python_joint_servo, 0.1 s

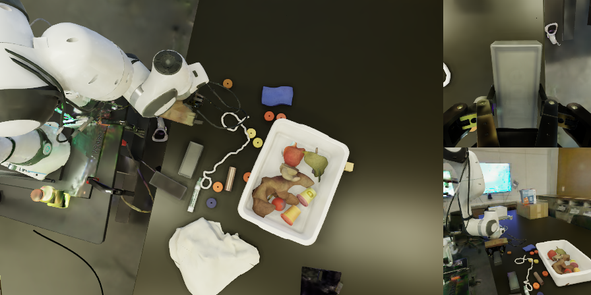R joints 19 31 8 -140 -27 171 -29, 389 251 79, 1 1 -100, -99 13 -1, 51. Camera 568 -47 1139, -3 15 -99, 98 18 0
arm.servo_j([0.337, 0.538, 0.146, -2.440, -0.477, 2.982, -0.512])
arm.gripper.move(0.051)

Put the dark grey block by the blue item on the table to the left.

arm.servo_j([0.437, 0.673, 0.189, -2.146, -0.366, 2.796, -0.383])
arm.gripper.move(0.011)
